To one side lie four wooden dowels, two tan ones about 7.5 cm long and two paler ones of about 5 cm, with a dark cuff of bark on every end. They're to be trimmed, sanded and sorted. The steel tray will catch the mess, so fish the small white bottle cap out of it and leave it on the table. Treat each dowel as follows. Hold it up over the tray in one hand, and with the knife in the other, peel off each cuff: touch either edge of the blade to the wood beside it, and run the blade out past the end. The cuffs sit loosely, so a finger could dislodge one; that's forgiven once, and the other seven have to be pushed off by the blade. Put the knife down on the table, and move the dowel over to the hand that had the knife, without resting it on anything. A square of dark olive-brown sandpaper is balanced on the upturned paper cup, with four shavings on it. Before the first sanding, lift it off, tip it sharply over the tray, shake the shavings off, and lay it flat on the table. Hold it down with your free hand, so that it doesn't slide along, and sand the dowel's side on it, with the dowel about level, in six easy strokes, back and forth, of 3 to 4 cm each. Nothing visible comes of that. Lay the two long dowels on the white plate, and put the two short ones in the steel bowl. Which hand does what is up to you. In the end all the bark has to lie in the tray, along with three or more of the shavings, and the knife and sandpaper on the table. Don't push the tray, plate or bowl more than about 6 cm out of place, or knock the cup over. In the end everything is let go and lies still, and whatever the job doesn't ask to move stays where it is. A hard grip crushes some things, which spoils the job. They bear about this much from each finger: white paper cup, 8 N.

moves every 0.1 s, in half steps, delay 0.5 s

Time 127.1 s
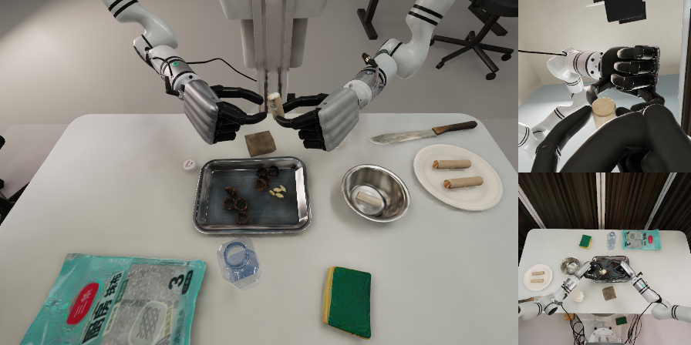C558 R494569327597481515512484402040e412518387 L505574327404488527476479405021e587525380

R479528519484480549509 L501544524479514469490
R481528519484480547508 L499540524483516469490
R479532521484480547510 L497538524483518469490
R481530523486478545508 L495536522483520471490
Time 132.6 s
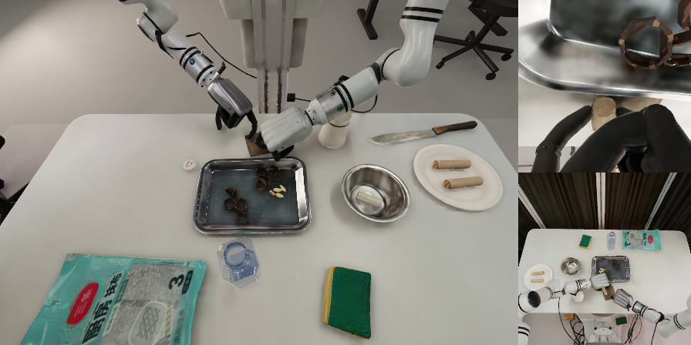C558 R475614357500599512593504462083e418512380 L502614341475586545406489468021e570518370

L504500490502496500490
L509500476502494500490
L511502476502492500490
L511502476500494500490
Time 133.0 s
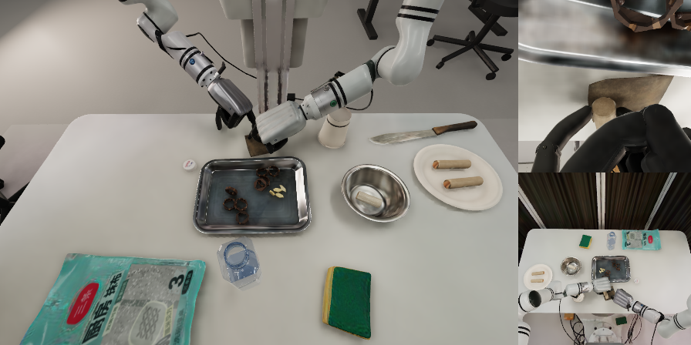C558 R475614357500599512593504462084e418512380 L500614347478585548404490474021e569517370

L511502476500492500490
L513502471498492500490
L513502473500492500490
L508502490500498498490
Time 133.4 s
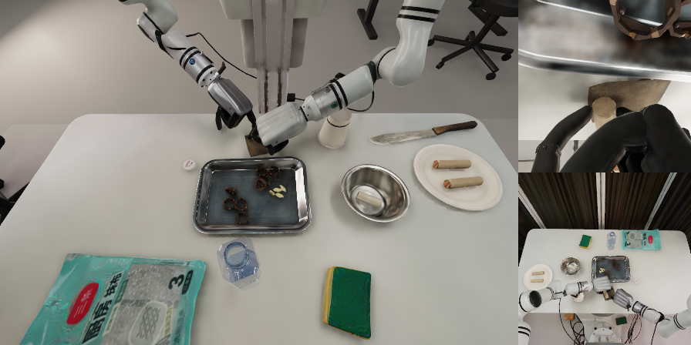C558 R475614357500599512593504462084e418512380 L500614345476584548405490471021e569518370

L497502514502504500490
L491502526502508500490
L487502531502510500490
L487502533502510500490
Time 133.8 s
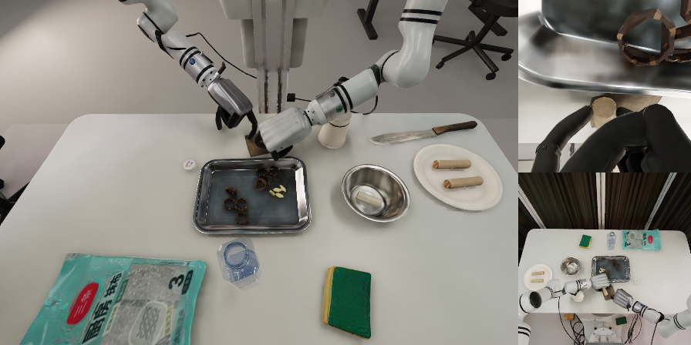C558 R475614357500599512593504462084e418512380 L502614340473584548406489467021e569519370

L487502531502508500490
L487500531502508500490
L489500528502508500490
L500500502500502500490
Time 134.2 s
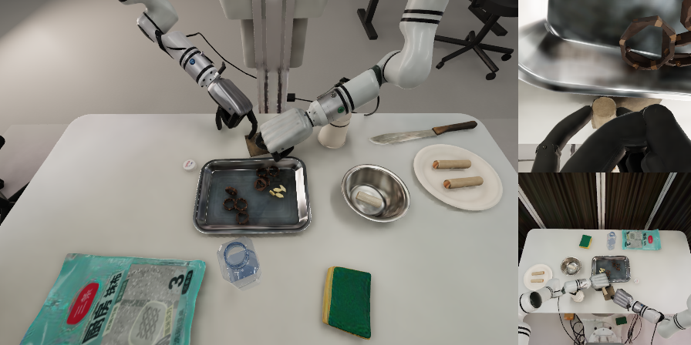C558 R475614357500599512593504462084e418512380 L502614341474584548406489468021e569519370

L507500482500496500490
L509500476500494500490
L509502478500494500490
L511500478500492500490
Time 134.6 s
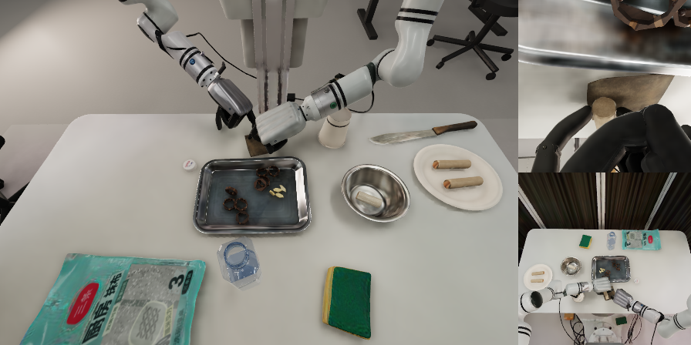C558 R475614357500599512593504462084e418512380 L499614348477583551404489473021e568518370

L513500475500492500490
L513502471500492500490
L513502471500492500490
L502502498502498500490
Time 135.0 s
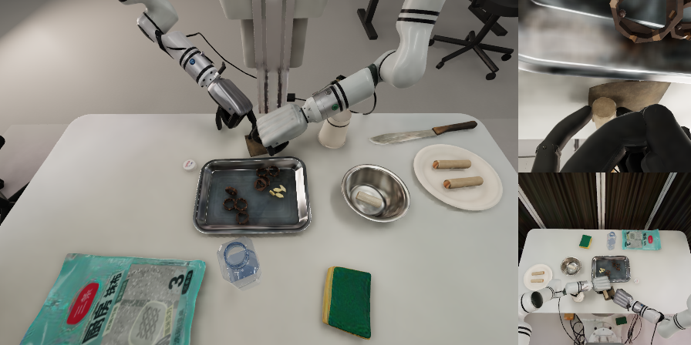C558 R475614357500599512593504462084e418512380 L500614345476583551405490472021e568519370

L496502512502504500490
L491502524502508500490
L489502528500510500490
L487500533502510500490
